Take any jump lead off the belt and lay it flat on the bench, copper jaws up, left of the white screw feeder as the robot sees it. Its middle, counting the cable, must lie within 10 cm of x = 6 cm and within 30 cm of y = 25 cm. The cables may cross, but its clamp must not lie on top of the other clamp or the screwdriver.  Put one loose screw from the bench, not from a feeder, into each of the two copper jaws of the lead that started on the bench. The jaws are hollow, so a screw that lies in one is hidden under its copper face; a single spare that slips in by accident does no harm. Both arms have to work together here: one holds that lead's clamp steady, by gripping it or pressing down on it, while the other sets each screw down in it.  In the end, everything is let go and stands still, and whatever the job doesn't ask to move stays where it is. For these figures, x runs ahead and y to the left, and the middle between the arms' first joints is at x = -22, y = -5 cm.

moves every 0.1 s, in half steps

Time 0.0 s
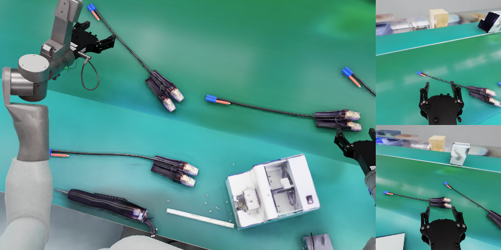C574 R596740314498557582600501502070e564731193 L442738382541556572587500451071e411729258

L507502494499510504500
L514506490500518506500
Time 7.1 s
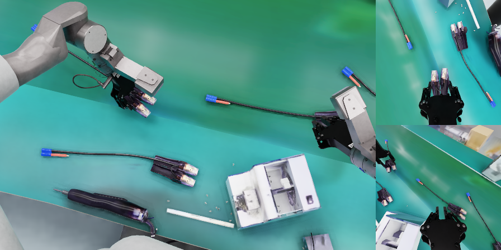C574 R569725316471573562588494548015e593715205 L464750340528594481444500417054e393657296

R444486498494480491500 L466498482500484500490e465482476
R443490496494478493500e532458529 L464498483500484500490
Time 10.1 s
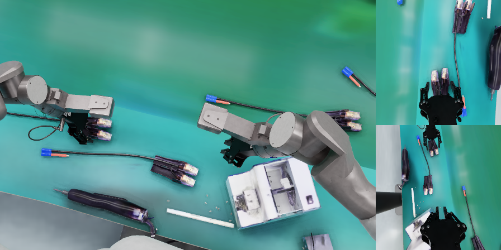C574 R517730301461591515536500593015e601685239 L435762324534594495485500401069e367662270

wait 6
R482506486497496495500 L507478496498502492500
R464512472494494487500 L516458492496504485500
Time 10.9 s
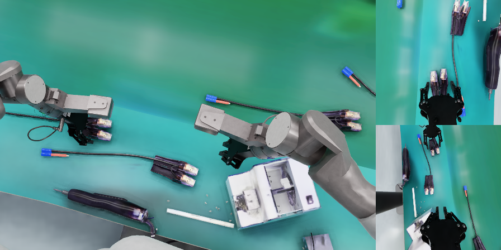C574 R516731301462591514535501594015e601684240 L435762323535593493484499401069e366662270

R451518463497490482500 L530454488496504478500
R455524464498490478500 L540462481496506476500
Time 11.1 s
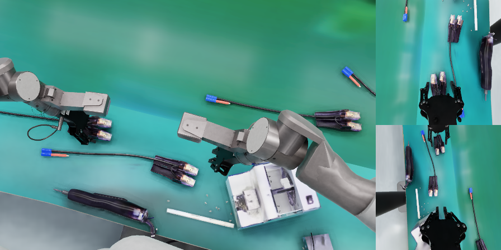C574 R509734296467594510532501595015e599673247 L439756322544589491482499402069e365662267

R461520469497490480500 L534472479495506481500
R461526471499490482500e451436558 L543488474495506483500
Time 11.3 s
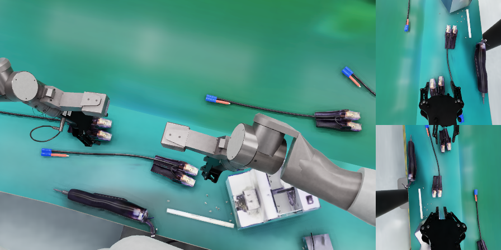C574 R505736292472596508530500596015e595666254 L443753320550586489480499402069e365662267

R459534470499490482500 L557502466494506479500
R463534470497490482500 L554508463495508481500
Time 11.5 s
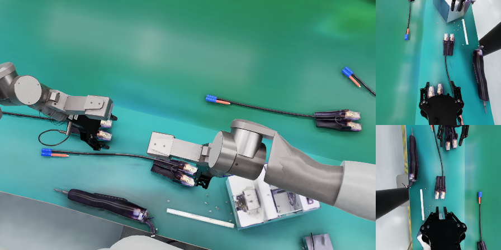C574 R501740289478597507527499596015e589662259 L449753317557581486478499403069e365663268

R461536471496492485500e437474550 L550512462495506483500
R461542471496492485500e430482550 L558510460494506479500
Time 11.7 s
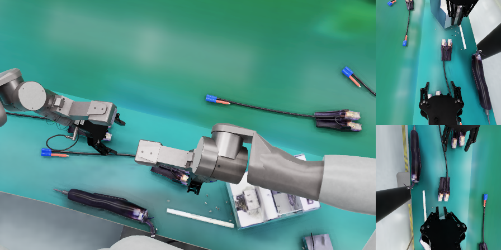C574 R497743286483598505525500597015e583660264 L455754313562577484476499403069e366663269

R464542474496492486500 L554510461493508481500
R464546474496494486500 L552512463493508481500
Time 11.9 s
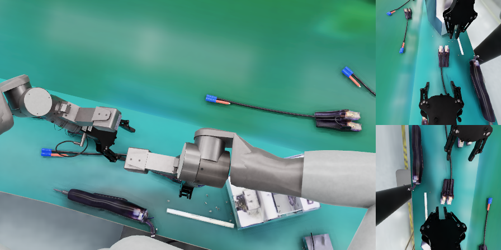C574 R494747284488599504523499597015e576660268 L461755309567571480473499404069e367664272

R465550470496494486500e429498535 L555510465495506481500e511522518
R468546471497492488500e432488531 L548512464493506483500e510524516
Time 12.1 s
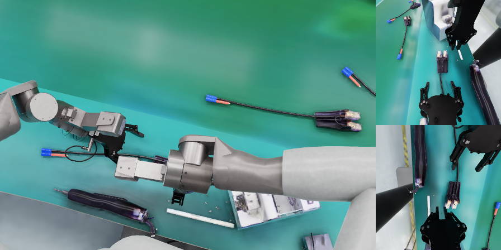C574 R490753281492600502521500598015e570660271 L466756306571566478471499404069e369666273

R484526488500494492500 L529506478495504489500
R487522491498496494500 L523506484496502493500
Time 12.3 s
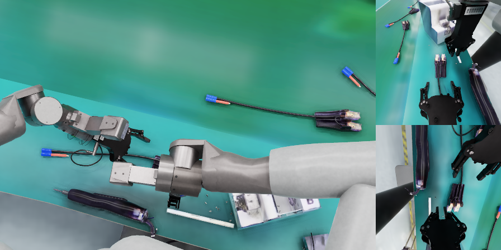C574 R488755280494600502519500598015e565659273 L469756304573563476469499405069e370668275

R485524490e456476512 L526504487497502490500
R484526486498498494500e449468511 L526504483497502490500
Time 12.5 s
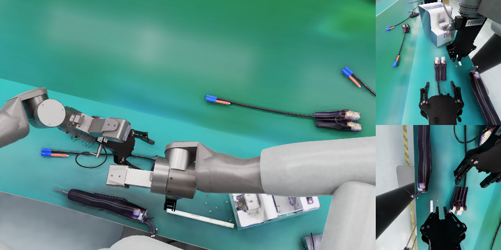C574 R487758278495600500519501598015e561658274 L472757303576560475469499405069e371668276

R493518496500496492500 L519504487498502492500
R491514496 L515504488498502494500
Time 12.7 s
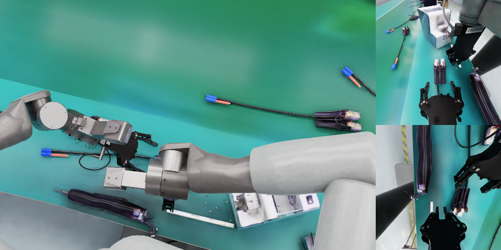C574 R486759278497600500518500598015e558656275 L474757301577558474468500405069e371669277

R492512494e470480504 L514504492499502496500
R493514489499498498500e468476504 L512502491499502496500
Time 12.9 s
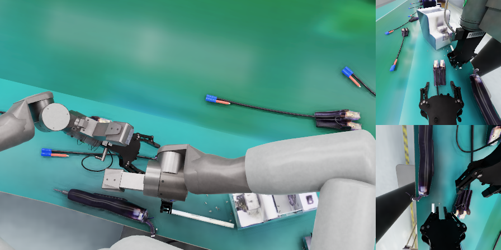C574 R485761277497600499518501598015e555655275 L475757300578557473467500406069e372670278

R497510497501496496500 L513502493499500496500
R495510495501498496500 L513502493497500497500
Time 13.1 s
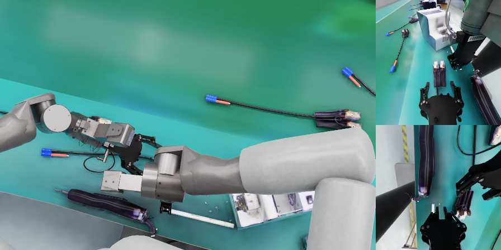C574 R484761277499600500517500598015e553653275 L476757300578556473467500406069e372670278

R495510495 L511502493497502497500
R497506495 L503502497
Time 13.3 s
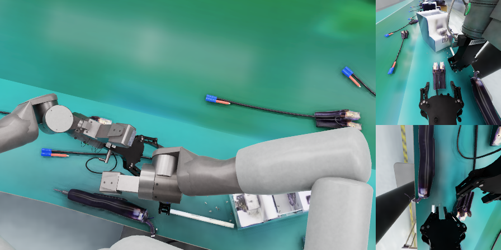C574 R484762277499600500517500599015e552654276 L477757299579555472467500406069e373671279

R499504496e492496500
R499502496
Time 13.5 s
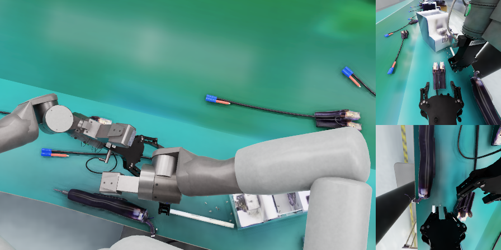C574 R484762277500600500517500598015e551653276 L477758299579555472467500406069e373671279

hold
hold
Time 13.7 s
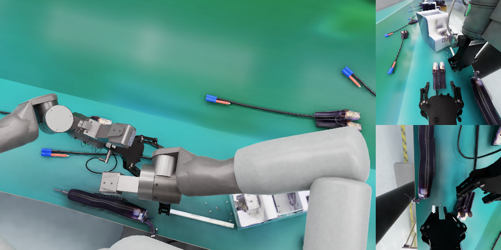C574 R484763277500600500517500599015e551653276 L477758299579555472466500406069e373671279

hold
R499506498
R499512498
R499516498
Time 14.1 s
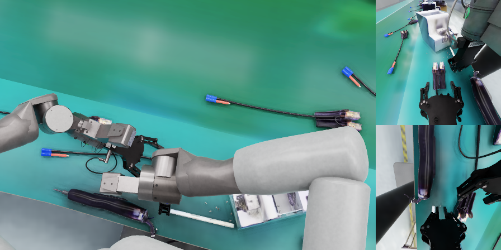C574 R484763277500600500517500599015e551654276 L477758299579555472466500406069e373671279

R499510498
R499510498
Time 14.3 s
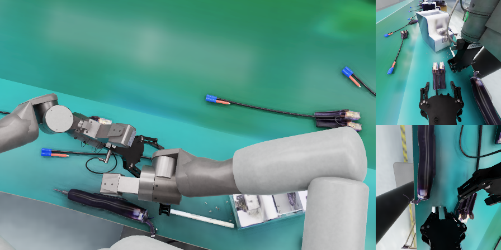C574 R484765277500600500517500599015e551655276 L477758299579555472466500406069e373671279

R499514498
R499514498
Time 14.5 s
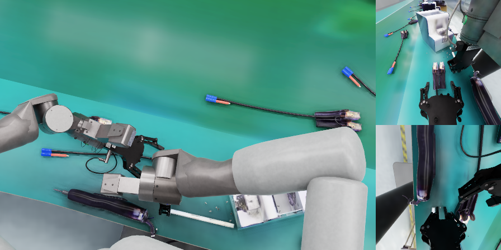C574 R484766277500600500517500599015e550655276 L477758299579555472466500406069e373671279

R499510498
R499508498
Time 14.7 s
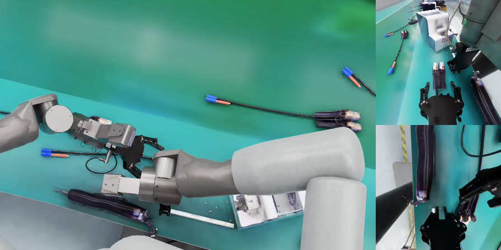C574 R484767276500600500517500599015e550656276 L477758299579555472466500406069e373671279

R499508498
R498508499
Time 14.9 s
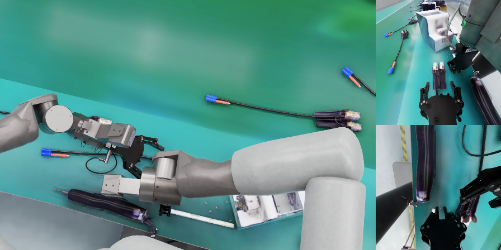C574 R484767276500600500517500599014e550656276 L477758299579555472466500406069e373671279

R498508501
R500500500
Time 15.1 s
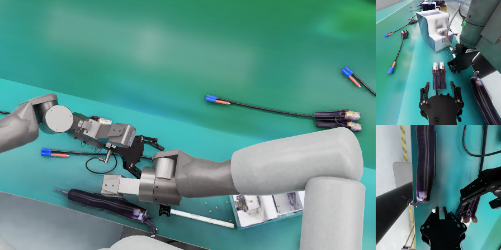C574 R484767276500600500517500599013e550656276 L477758299579555472466500406069e373671279

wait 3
R500504500
R500506500
R500506500
R500506500
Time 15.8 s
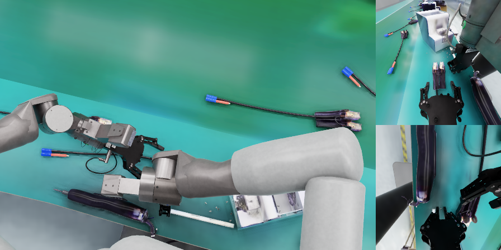C574 R484767276500600500517500599013e550656276 L477758299579555472466500406069e373671279

R500508500500500500492
R500508500500500500492
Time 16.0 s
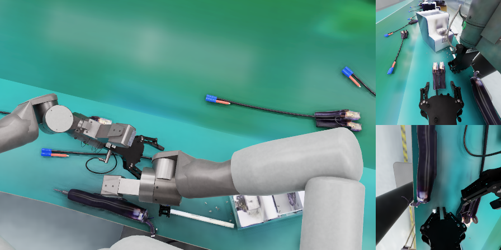C574 R484768276500600500517500599006e550657276 L477758299579555472466500406069e373671279

R501506502
R502504501
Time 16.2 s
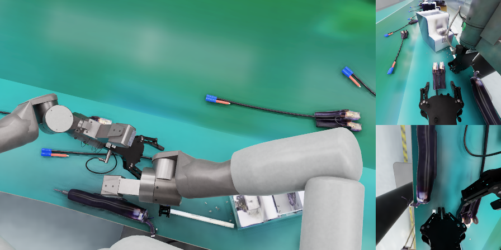C574 R484768276500600500517500599003e550657276 L477758299579555472466500406069e373671279

R502504501
R502502501
R502502501
R501504502
R501504502
R502502501
R508478508501500502500 L506512498
R515454517502500506500 L512526497
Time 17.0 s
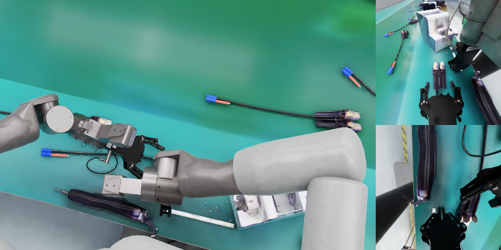C574 R485765277498600500517501599003e552655276 L478759299579554472467500406069e374671280

R527444530504500515500 L514532496
R539450537505500526500 L511530495
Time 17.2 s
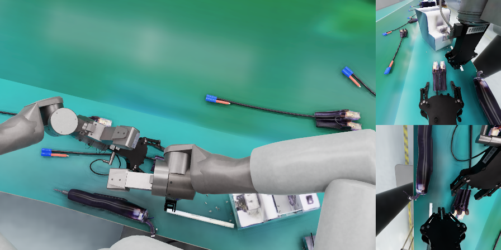C574 R486761279494600501516500599003e557652274 L479761299579554472467500406069e375672281

R535464530504502522500 L508522498
R538476535504504522500 L504510499
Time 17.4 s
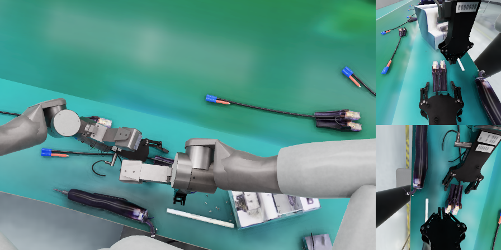C574 R490757283483598502516500599003e569649270 L480764299579554472466499406069e376674282

R535480538505500528500 L500502500
R533488532503502518500
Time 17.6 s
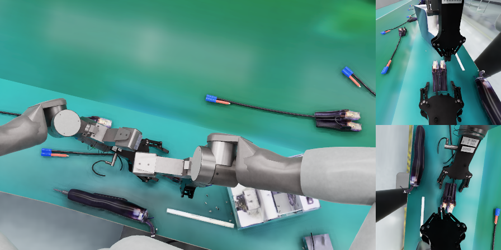C574 R493755286475597504516500599003e575648267 L480764299579555472466499406069e377674283

R523504523501502510500 L500500500502500499460
R513516526502502508500 L500500500502500499460
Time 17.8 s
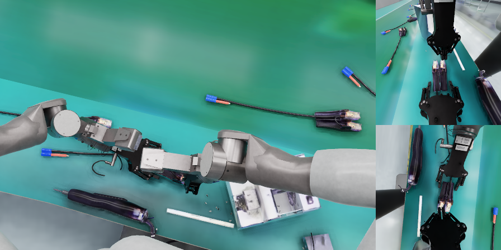C574 R495756289470595505516500599003e579648265 L480764299579555472466500406051e376674282

R514520523502502506500 L502500499500500500471
R508518516 L500500500500500500485
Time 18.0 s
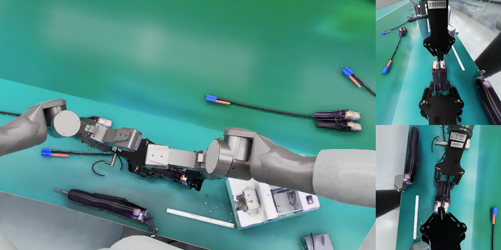C574 R496757292468595506516499599003e580650265 L480764299579555472466500406045e376674282

R507514513499500504500 L500500500500500500485
R505510511e514520496 L500500500500500500485
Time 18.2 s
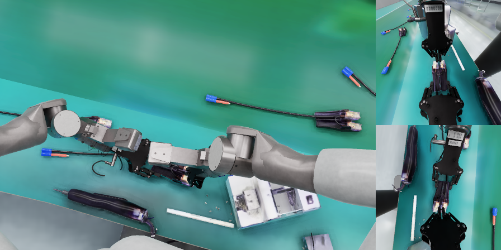C574 R497758293467594506516500599003e580651264 L480764299579555472466500406045e376674282

R507510511499502502500e513520494
R503510510499502504500
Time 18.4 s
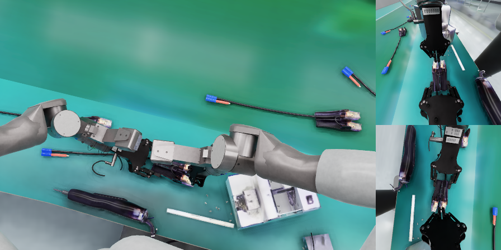C574 R497759294467594506516500599003e581652264 L480764299579555472466500406045e376674282

R503510510
R506510507501500502500
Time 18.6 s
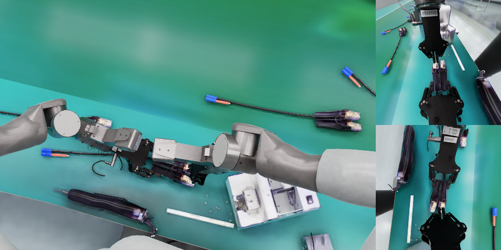C574 R497760295465594506516500599003e582653264 L480764299579555472466500406045e376674282

R503506503
hold
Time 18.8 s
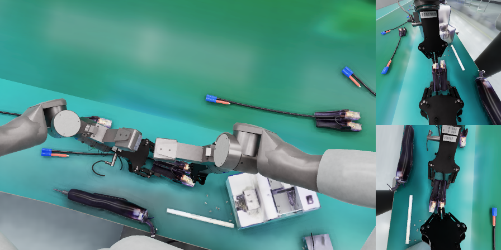C574 R498760296465593506516500599003e582653264 L480764299579555472466500406045e376674282

hold
hold
R499506498
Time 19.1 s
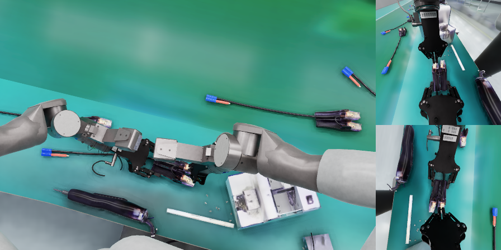C574 R498761295465593506516500599003e582654264 L480764299579555472466500406045e376674282

R502512499
R502514499
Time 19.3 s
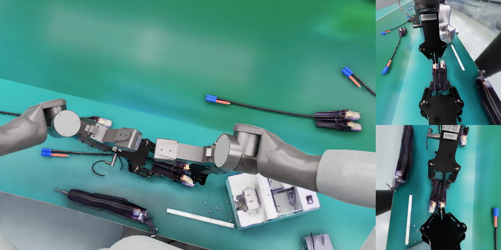C574 R498762295465593506517500599003e582654264 L480764299579555472466500406045e376674282

R501512498
R499510498
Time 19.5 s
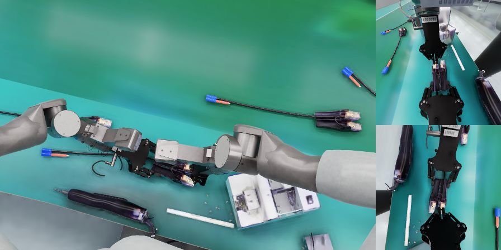C574 R498763295465593506517500599003e582655264 L480764299579555472466500406045e376674282

R500510500
R498506501498500501512e504514499
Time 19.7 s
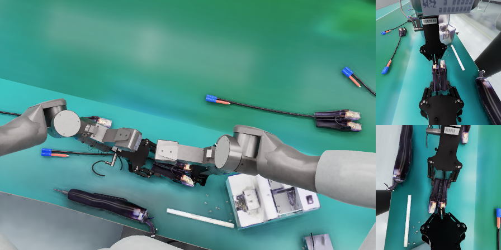C574 R498764295465593506516500599004e582656264 L480764299579555472466500406045e376674282

R498502501498500501512e504512499
R498500501500500500508
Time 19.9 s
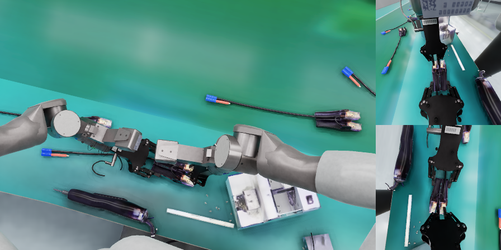C574 R498764295465593505516501599011e582657264 L480764299579555472466500406045e376674282

hold
hold
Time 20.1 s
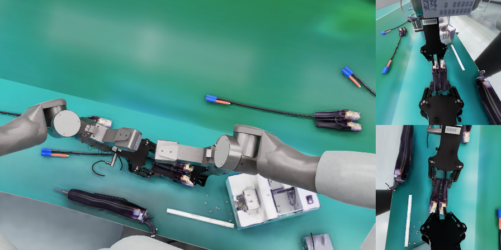C574 R498764295465593505516501599012e582657264 L480764299579555472466500406045e376674282

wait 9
R506478500502496499500
R512456497501494498500
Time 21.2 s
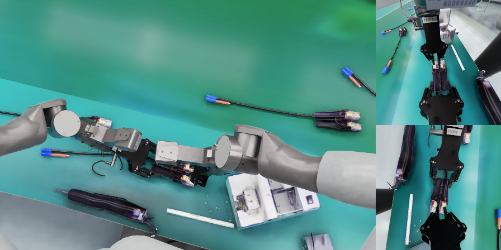C574 R499762294465594504514501599013e583655264 L480764299579555472466500406045e376674282

R514460492504482493500
R515478486505472488500
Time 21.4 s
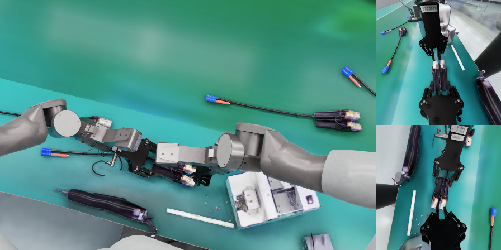C574 R500758293467594503507500600014e583651263 L480764299579555472466500406045e376674282

R513494480505468486500
R514502482505468486500e486488508
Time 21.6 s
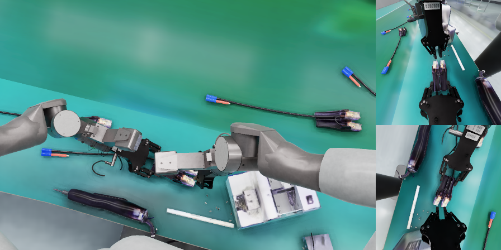C574 R502758291472596501495498600014e581648264 L480764299579555472466500406045e376674282

R513506480504468484500e486494508
R509506479505468486500
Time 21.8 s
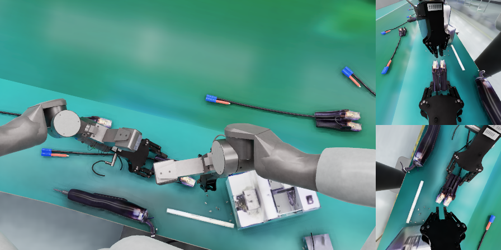C574 R503759289477597499483497599014e579648264 L480764299579555472466500406045e376674282

R508506477505468486500
R511506480505468486500
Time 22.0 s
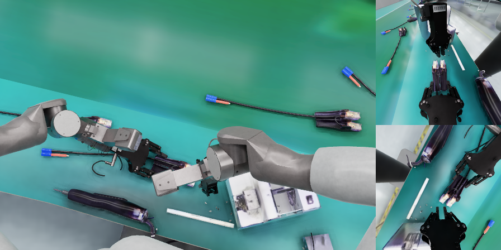C574 R504760287482598498472496596014e577646265 L480764299579555472466500406045e376674282

R511506480504468484500
R513506480504468484500e484498508
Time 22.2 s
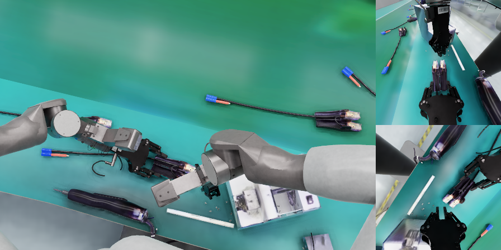C574 R506761285488599498460497592014e574644266 L480764299579555472466500406045e376674282

R507502488502480491500e501510502
R502502485501484496500
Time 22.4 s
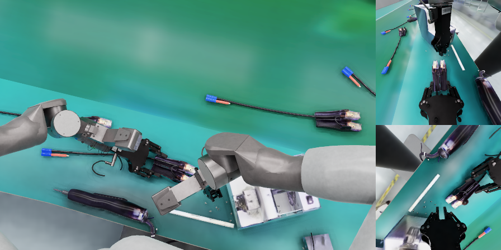C574 R506761284491600498454497589014e574645267 L480764299579555472466500406045e376674282

R505504488502480493500
R507504486502480491500
